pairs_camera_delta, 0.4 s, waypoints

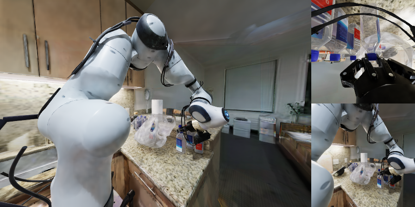R 191 211 678, -40 47 79, -89 3 -46, 31. Camera 422, -1 -100 -6

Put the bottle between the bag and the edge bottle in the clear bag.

position x=+6 y=+4 z=+3 rotation rx=+0.3 ry=-0.2 rz=+0.0 grip=+1
